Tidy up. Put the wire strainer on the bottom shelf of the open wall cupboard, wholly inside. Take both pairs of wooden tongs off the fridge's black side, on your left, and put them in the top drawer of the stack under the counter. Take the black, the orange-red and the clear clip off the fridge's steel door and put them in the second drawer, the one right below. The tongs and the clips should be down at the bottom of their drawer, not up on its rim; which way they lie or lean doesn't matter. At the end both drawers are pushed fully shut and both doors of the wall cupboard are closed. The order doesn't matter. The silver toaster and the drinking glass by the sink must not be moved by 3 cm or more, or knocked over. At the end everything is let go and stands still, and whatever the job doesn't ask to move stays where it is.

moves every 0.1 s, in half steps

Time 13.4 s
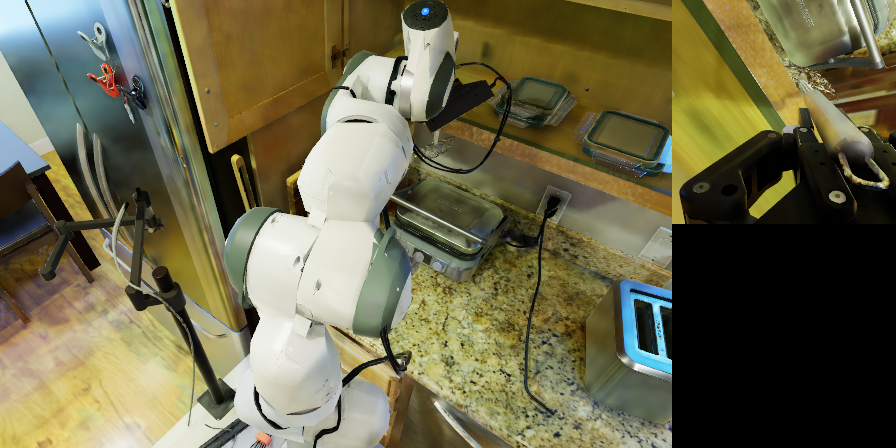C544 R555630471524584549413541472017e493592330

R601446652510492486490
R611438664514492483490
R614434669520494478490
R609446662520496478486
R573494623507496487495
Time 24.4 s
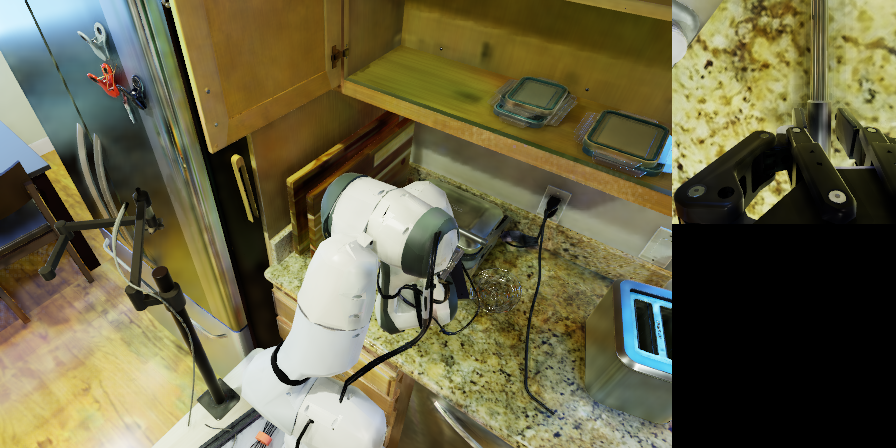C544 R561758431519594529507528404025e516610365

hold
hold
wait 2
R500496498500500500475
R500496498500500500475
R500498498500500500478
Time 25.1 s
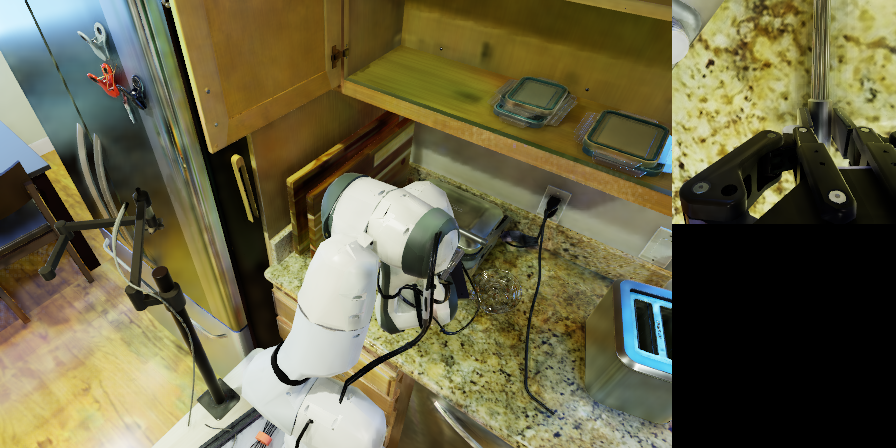C544 R561758432519594530508529404017e516609365

R500498498500502500482
R499498498500500500483
R499498498500500500483
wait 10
R489490487496510501490
R477478474493518502490
R461464456487530503490
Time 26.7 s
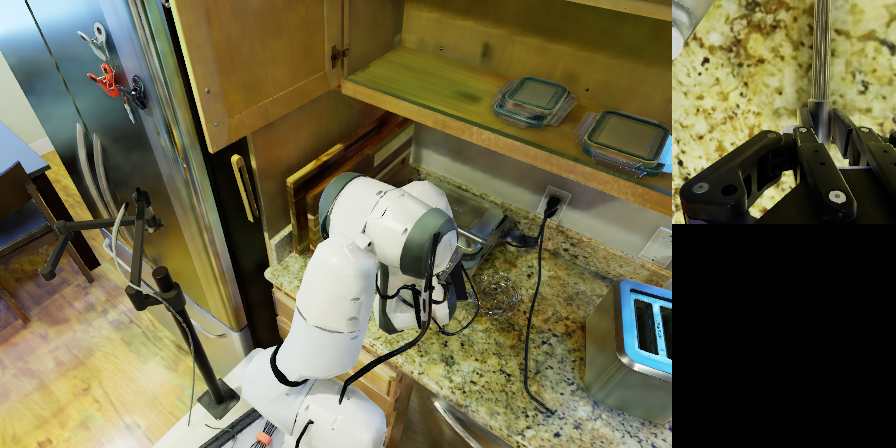C544 R560757430519594528503528404017e515607362

R450450445483538504490
R444438443483540504490
R441428445485538505490
R442420451489534503490
R444416460491530504490
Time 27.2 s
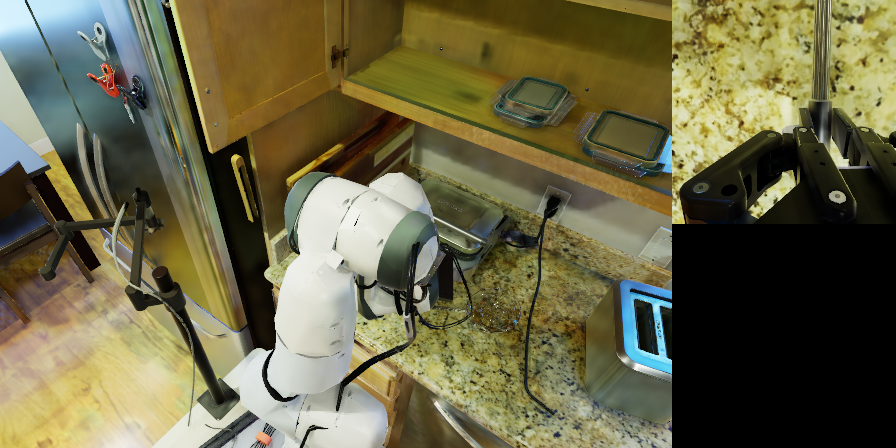C544 R551747421522596515482519403017e504598350

R445410470495526503490
R445408479496522501490
R447398489500516500490
R449392498502512500490
R448384504504510499490
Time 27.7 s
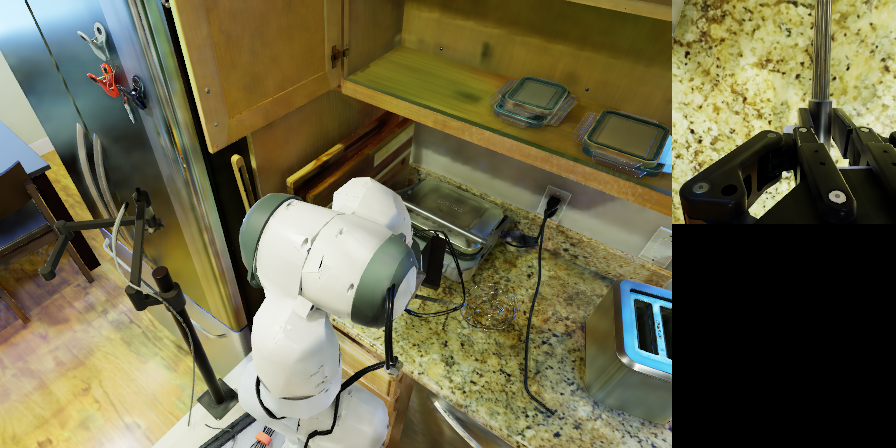C544 R544730419524596512472518406017e494593331

R447378506504508499490
R442370509506506499490
R440364510506506499490
R435352515509506498490
R433340521509506498490
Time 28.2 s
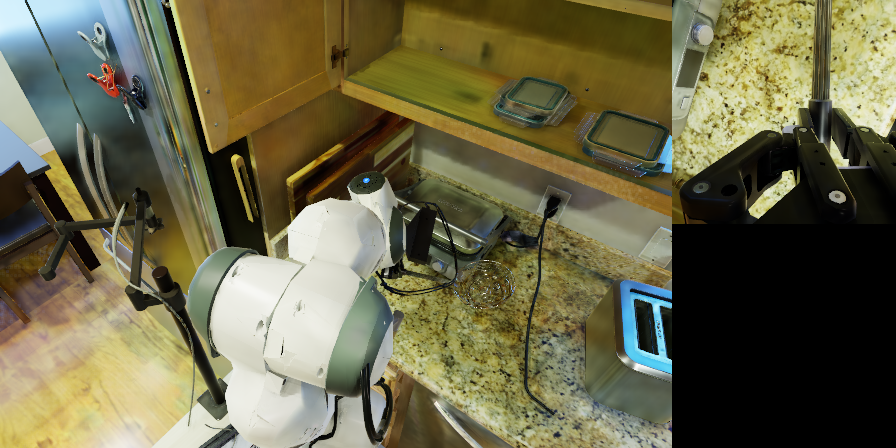C544 R535706421528595515470523408017e485593311

R433330531511504498490
R433326539511504498490
R434328550513500499490
R437334559514498501490
R440340570514496501490
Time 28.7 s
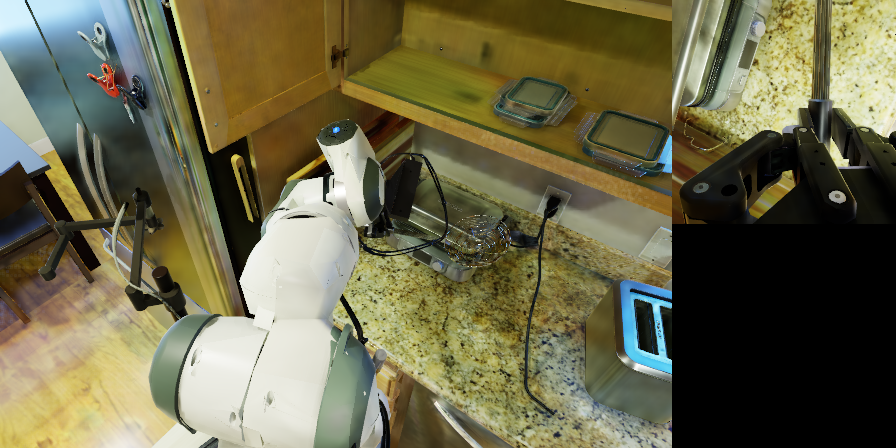C544 R526675428533591524471534410017e481596296

R442344579514494501490
R444348589516490502490
R446350598516488502490
R446354604516486502490
R449356611516484502490
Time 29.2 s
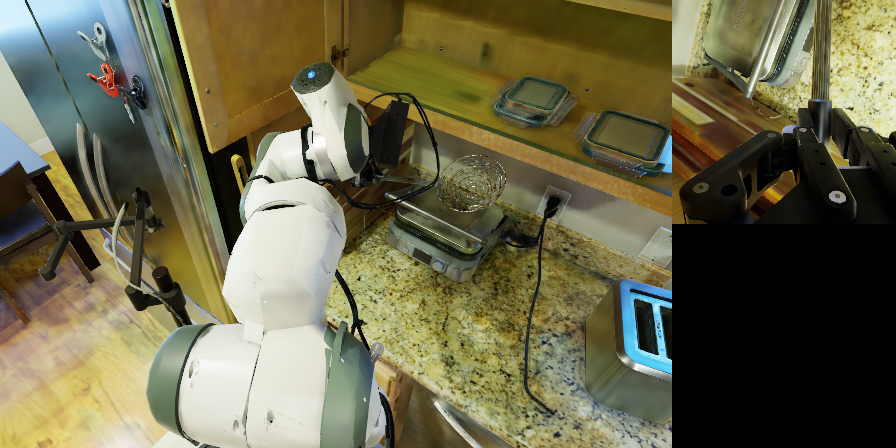C544 R519645441535585539477548415017e481596296

R450362615514484501490
R451364618512482501490
R453380610510482502490
R457394603508482502490
R462420588503484503490
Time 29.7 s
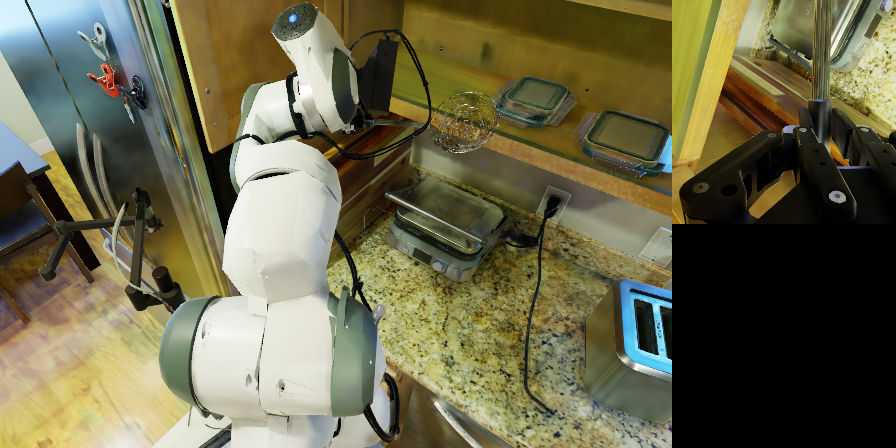C544 R513620456534578552484559421017e482594304

R468442575501486502490
R472468557497488503490
R475488543495488505490
R478500534493490504490
R479504528493490504490
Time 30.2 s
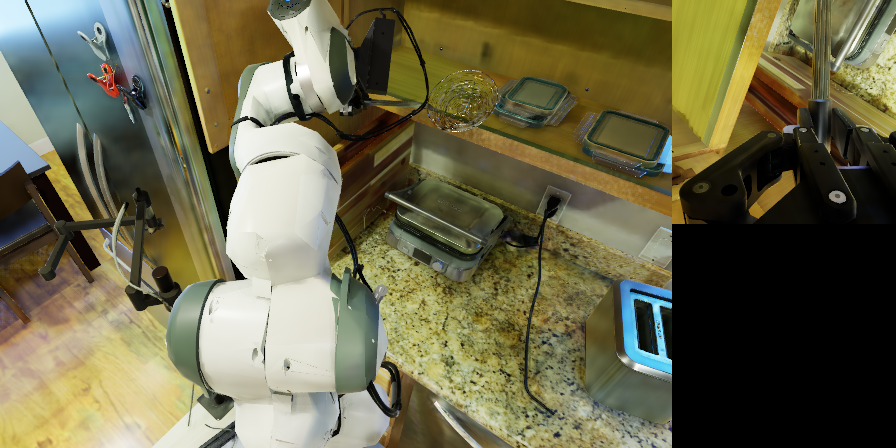C544 R512614460534577555486561422017e483593308

R479506526493490504490
R479506526495490505490
R484504525495492505490
R489502518497496503490
R495500511
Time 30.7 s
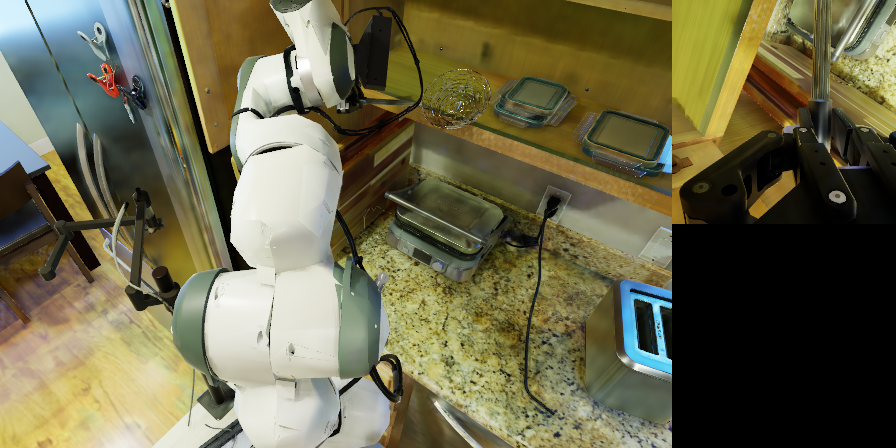C544 R510615464530579554488559420017e484593311

R499498504
hold
R501498494
R501500494
R501500494
R501500494
R501500494
R501500494
R501500494
R501502494
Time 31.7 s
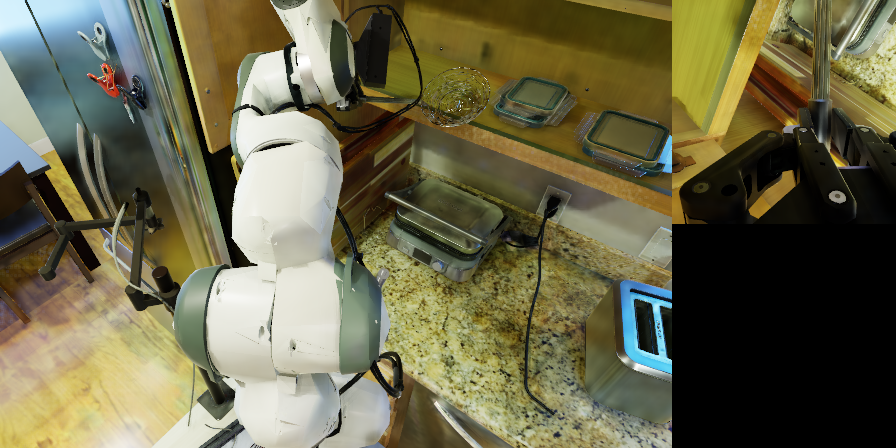C544 R509614464530579554488559420017e484592312

R501504496
R501504496
R500504498
hold
hold
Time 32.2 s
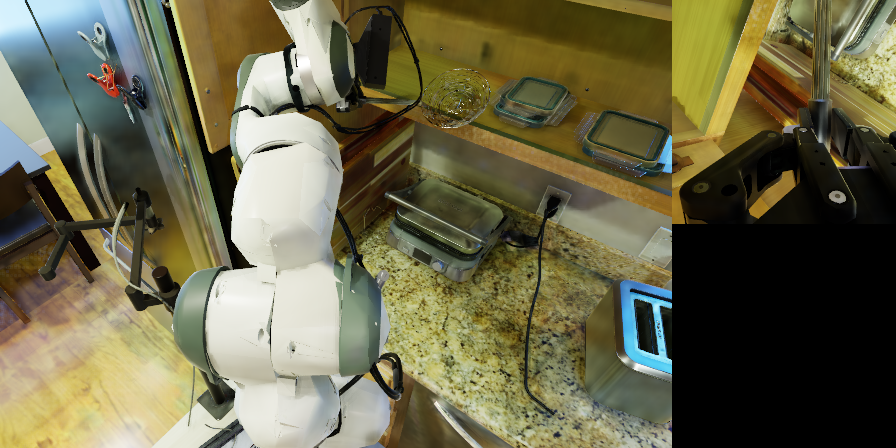C544 R509614464530579554488559420017e484592312

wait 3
R509502521
R519504540
R536506572500498500490
R549508604
R559506631
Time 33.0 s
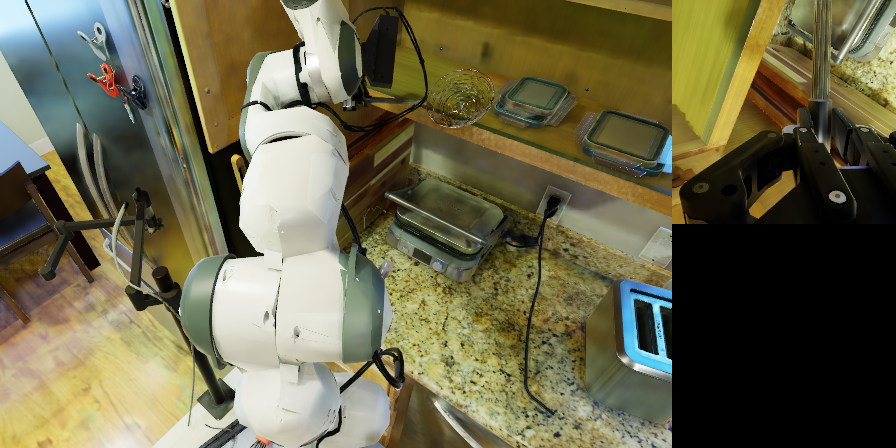C544 R514616469530579553487558420017e485592317

R561506646502494499490
R562506651502494499490
R561504650502494499490
R560502646502494499490
R558500644502494499490
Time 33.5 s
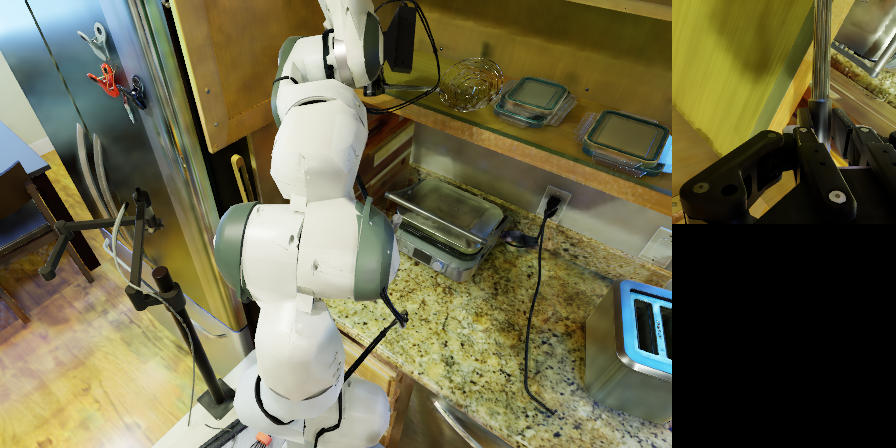C544 R525619489529579553489558420017e489593338

R555498639502494499490
R554500636502494499490
R550502627502494499490
R547504620
R545506612
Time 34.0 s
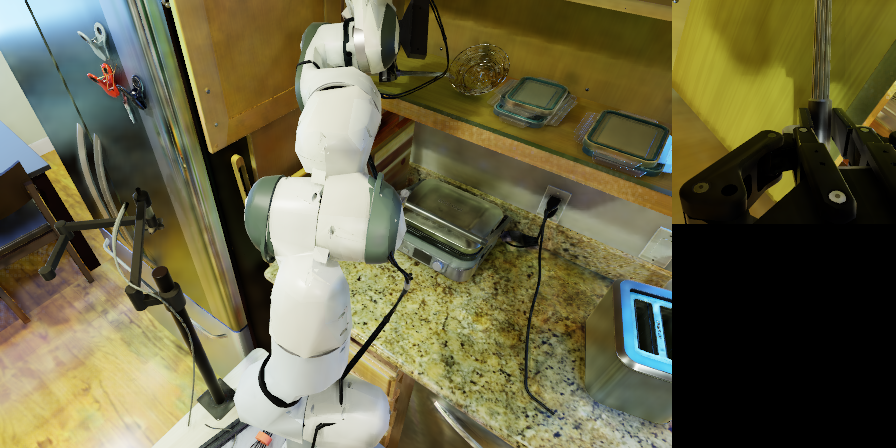C544 R534620508528578555491560420017e494600357

R543508605498496500490
R538520600
R534532597
R526542580
R517546566
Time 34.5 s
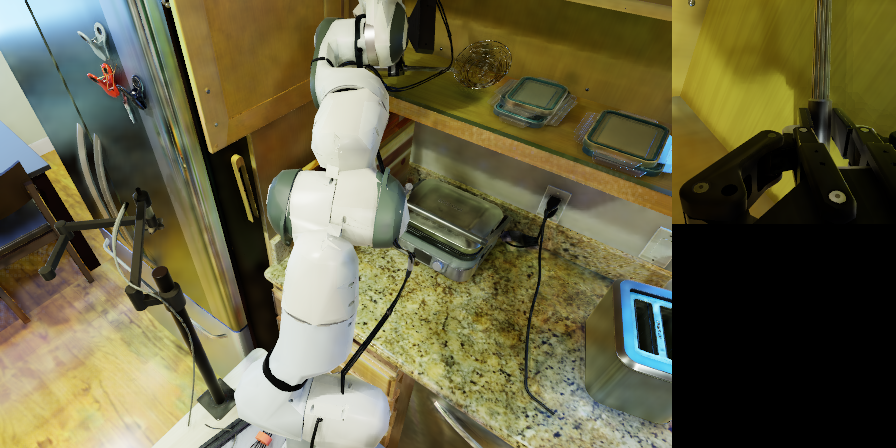C544 R540624522528579555491559420017e498609373

R510532544
R506516528
R504504519
R503500515
R501502513500496500514
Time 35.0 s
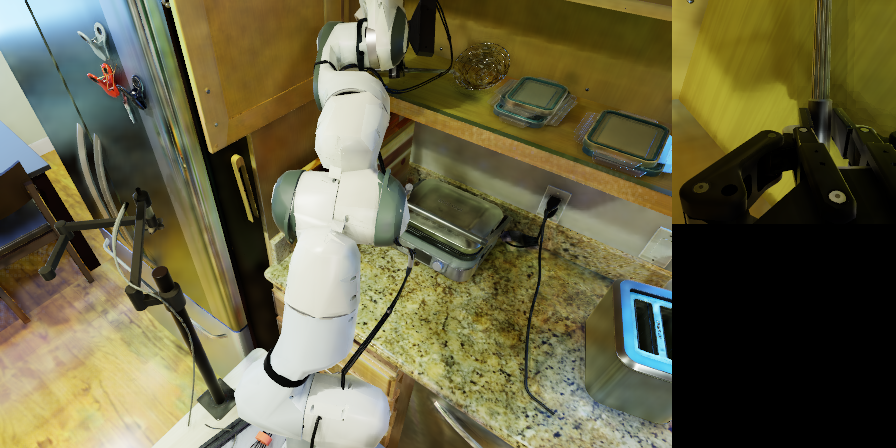C544 R540626525528578555491560420017e499613376

R501508513498496500511
R502510511498496501511
R500510508
R501508506
R500504502
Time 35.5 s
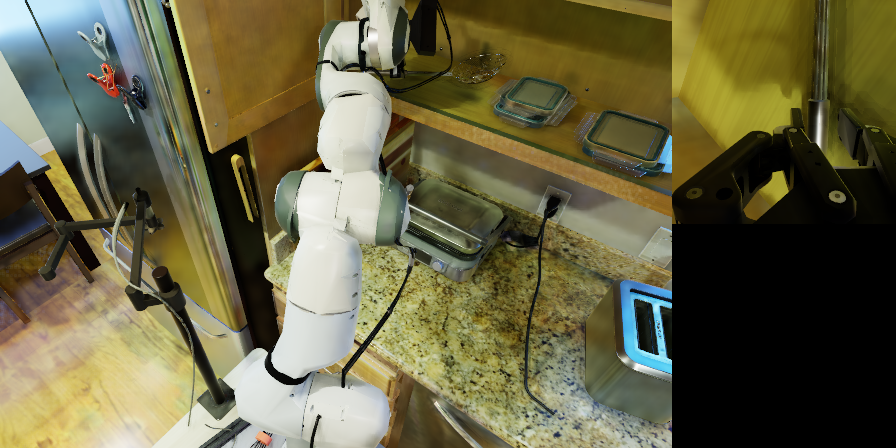C544 R541627527527579555493559420028e500614378

hold
R497500497
R497500495
R499500496
R499500496
R499500496
R499500496
R499500496
R499500496
R499500496
R499500496
R499500496
R499500496
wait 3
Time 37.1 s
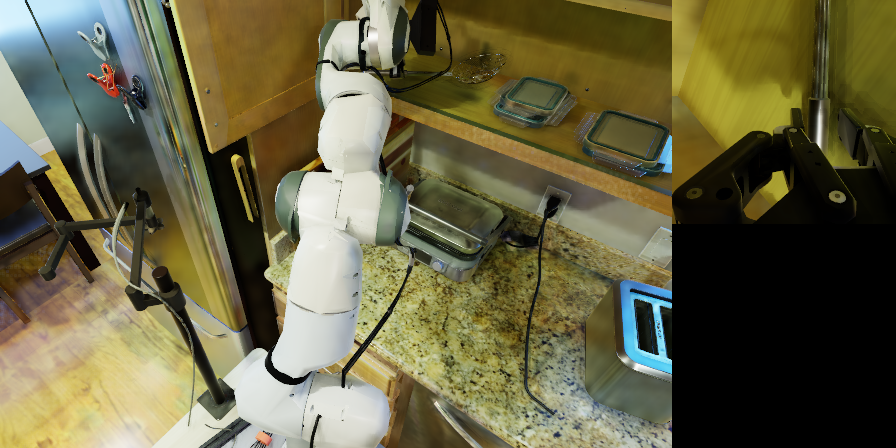C544 R541627527527579555493559419028e500615379

hold
hold
hold
hold
hold
R492490484
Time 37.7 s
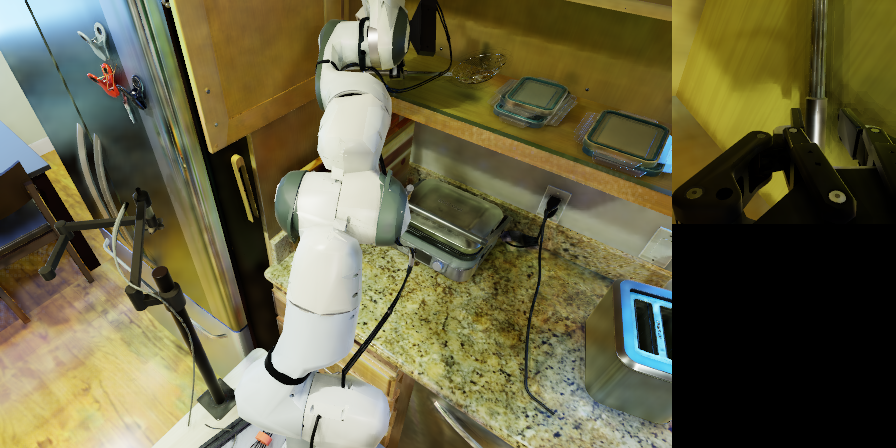C544 R540627526527579555493558419028e499614377

R479482466
R470474445503500497500
R463468431503498495500
R461472421504496491500
R465476413503494488500
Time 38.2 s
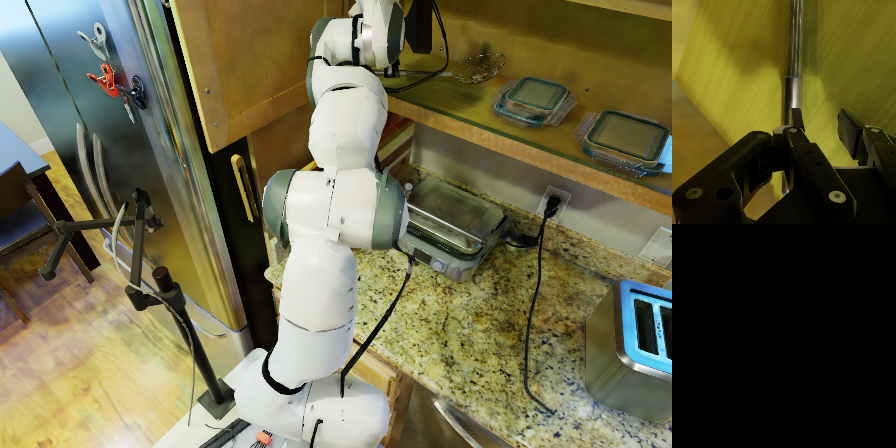C544 R535622517526579556495559419028e497605367

R471484409504492484500
R475488408503490480500
R475490406504486476500
R474490403504484476500
R472488401504482474500
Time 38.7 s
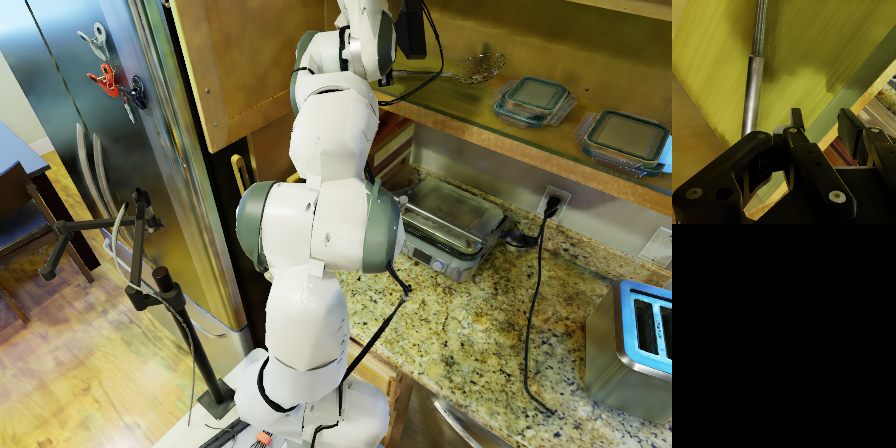C544 R530620501528577558505559419028e492596347

R473486397505482472500
R468482396505480470540
R459478396505478470540
R451472398507476469540
R444468400507474469540
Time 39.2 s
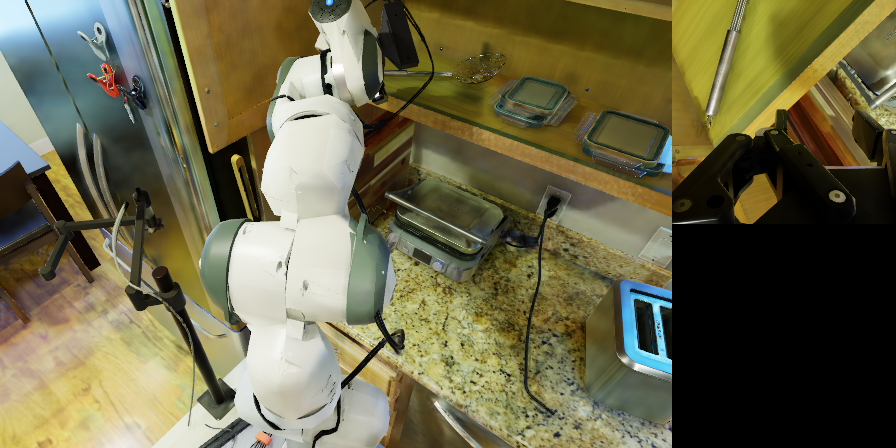C544 R522617482532572562524557421053e486592325

R434462400508474467536
R427458402508472465527
R410450402509470463519
R398444403509468461510
R386436403508466457500
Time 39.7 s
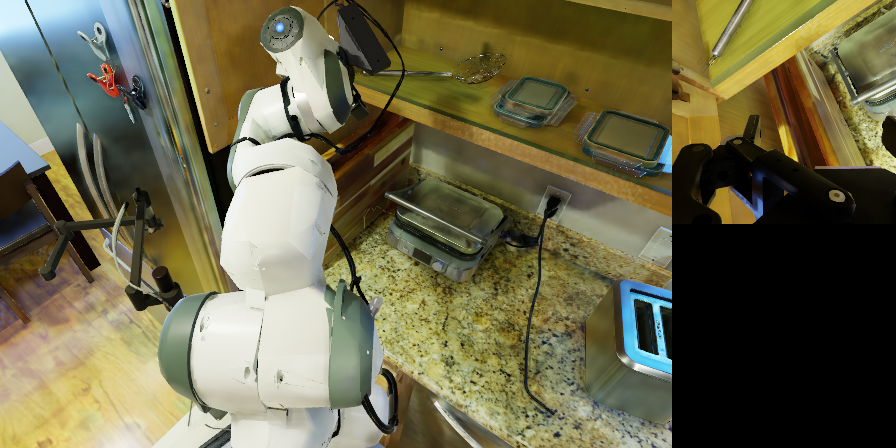C544 R506610463533564569548551429085e482595303

R380430401509464455500
R376428398509464455500
R375428396509464455500
R378428392507464454500
R378428392507466454500
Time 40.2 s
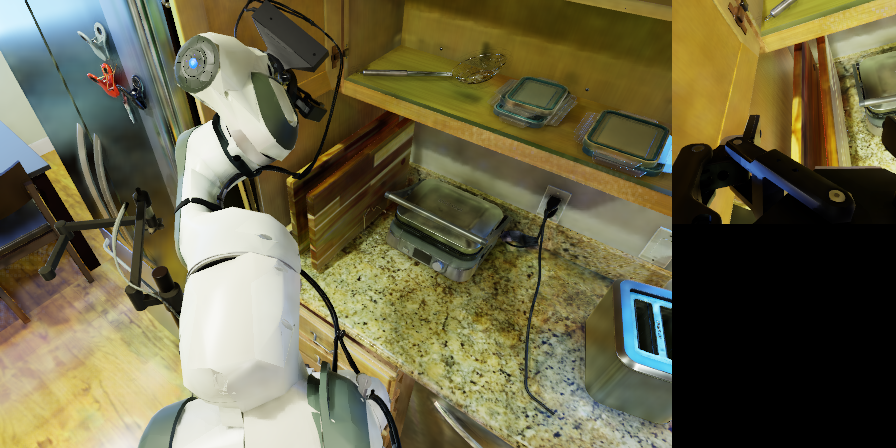C544 R480600444531553579576537446085e481603282

R376426398506466456500
R374426406506466456500
R370430432506468458500
R368434458506468458500
R373442498505472464500
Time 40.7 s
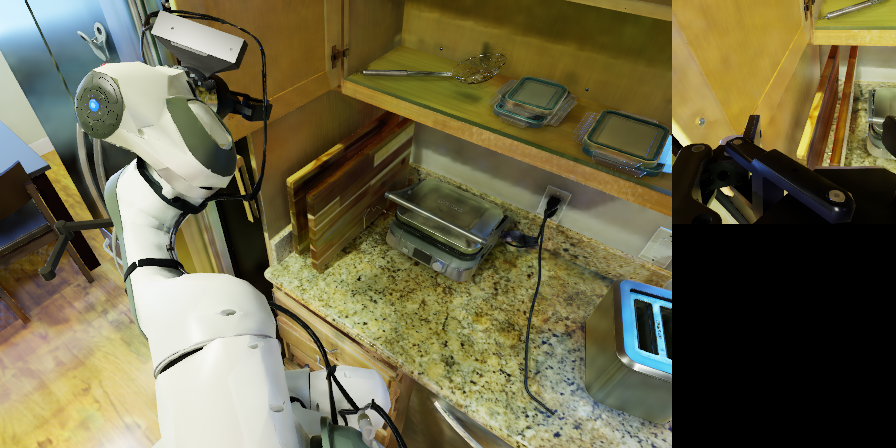C544 R455592428525543587593516466085e485610272

R376446530504476468500
R387452559504480474500
R391456579503482480500
R408458583504486484500
R423456582505488489500
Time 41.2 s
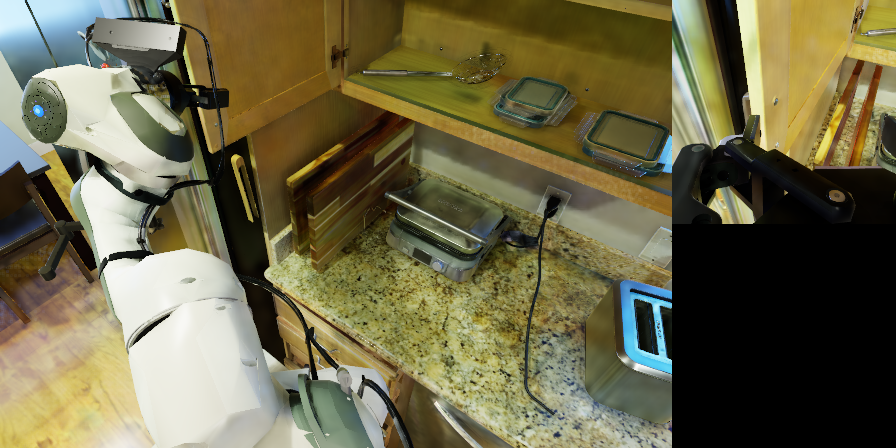C544 R437591433522541589597501476085e482605279

R447454565506492493500
R466452547507494498500
R478452534508496500500
R482452524508496500500
R484454523508496500500
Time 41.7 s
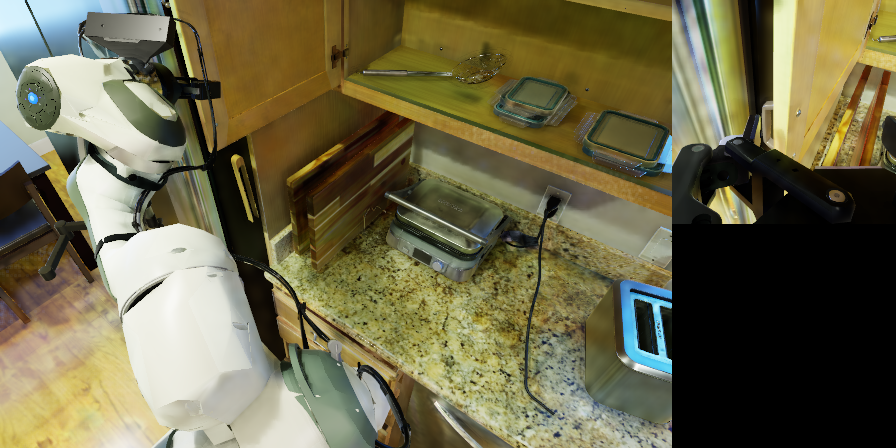C544 R433590437521541589597499477085e481602284

R485456521508496500500
R487464521506496499500
R490476516
R493488511
R497496505
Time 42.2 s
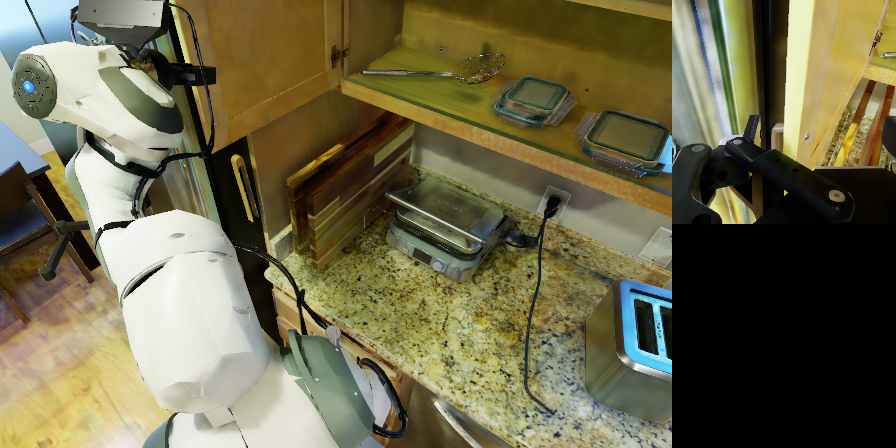C544 R432585440519538590598500479085e480600287

hold
R501502496
R501502494
R501502494
R503502495
R503502495
R503502495
R503502495
R503502495
R503504497
R503506497
